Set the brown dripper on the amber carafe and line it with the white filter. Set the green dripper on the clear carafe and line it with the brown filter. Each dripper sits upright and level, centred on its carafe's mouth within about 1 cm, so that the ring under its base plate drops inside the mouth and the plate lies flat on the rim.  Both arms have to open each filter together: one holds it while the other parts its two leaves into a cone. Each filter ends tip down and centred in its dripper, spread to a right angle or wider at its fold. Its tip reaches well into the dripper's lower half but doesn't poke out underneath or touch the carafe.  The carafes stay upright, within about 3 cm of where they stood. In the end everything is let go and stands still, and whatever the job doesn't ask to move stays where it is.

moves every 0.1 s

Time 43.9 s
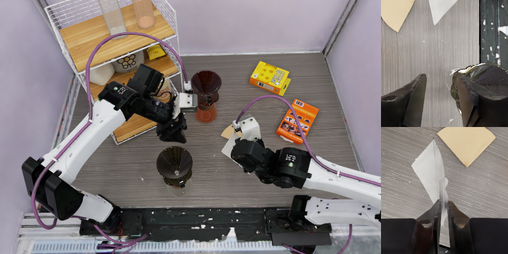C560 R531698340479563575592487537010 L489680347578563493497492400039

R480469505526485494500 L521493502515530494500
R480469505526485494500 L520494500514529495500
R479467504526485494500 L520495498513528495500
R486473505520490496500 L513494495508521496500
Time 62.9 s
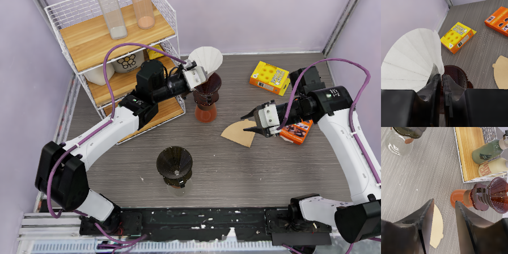C560 R527669347410545499474449582030 L504665389586512550539549422002

L500497502
hold
L501499499
L502499498
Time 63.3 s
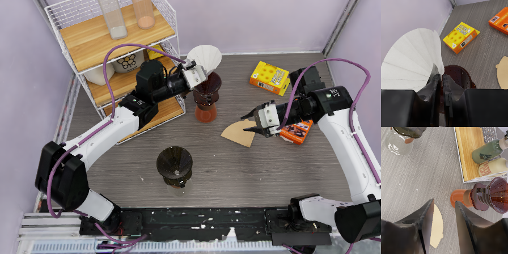C560 R527669347411545500474449582030 L503664389585511552540549423002

L502499498
L502499498
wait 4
L500511500
L501524500
L501534500
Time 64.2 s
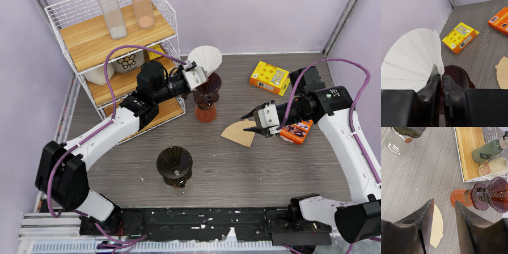C560 R527669347411545500474449582030 L504667389585511551540549423002

L502540501
L502531501
L502519501503501498499
L501511500504501497499
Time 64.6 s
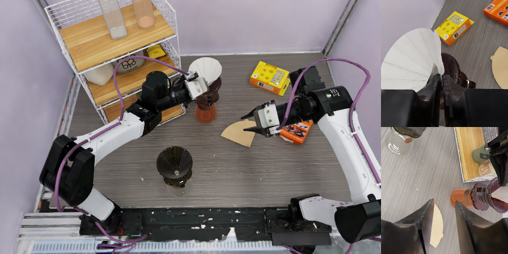C560 R527669347411545500474449582030 L504678389585514551539548421002

L501509500504501497499
L500509499502501498499
L500509499
L500509498
